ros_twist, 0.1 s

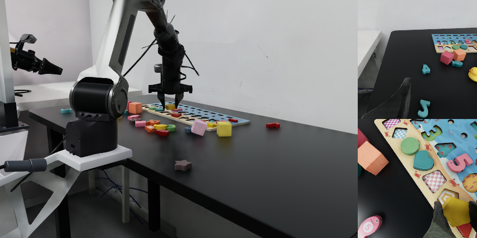R 440 -26 46, 35 40 -85, 75 -66 -1, 33. L 175 275 163, 94 -12 -33, -14 -99 -2, 100. Camera -338 -869 261, 68 70 -23, 72 -70 0

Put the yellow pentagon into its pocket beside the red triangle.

right_twist: {linear: {x: 0.012, y: 0.012, z: -0.015}, angular: {x: 0.01, y: -0.06, z: 0.00}}
right_gripper: {position: 0.028}
left_twist: {linear: {x: 0.000, y: 0.000, z: 0.000}, angular: {x: 0.00, y: 0.00, z: 0.00}}
left_gripper: {position: 0.100}
